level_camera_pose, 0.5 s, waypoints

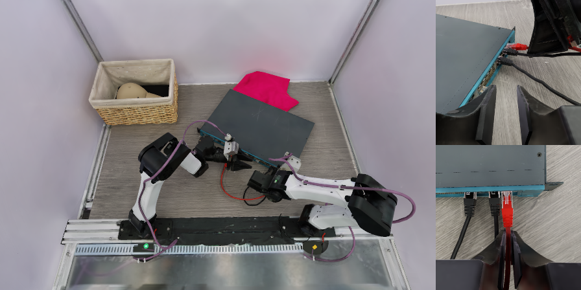R 216 911 354, 35 67 66, 86 6 -51, 4. L 105 875 418, 99 0 -13, -13 0 -99, 25. Camera 951, -2 87 50, 100 3 0
R554728339535567566586506449004 L526719355599500487487500401025

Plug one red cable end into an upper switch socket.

R555727339536564567586506449000 L526719355599500487487500401026
